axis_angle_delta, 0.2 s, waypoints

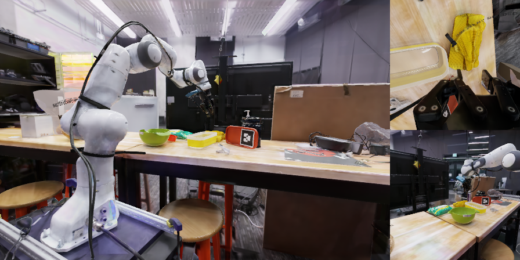R 743 -121 186, 26 -17 -95, 95 -15 29, 44. Camera -382 -568 234, 89 44 -13, 45 -89 1

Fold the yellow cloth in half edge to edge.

position: 0.7 0.2 -0.2; rotation: 0.73 0.42 0.55 2.1; gripper: 4.4
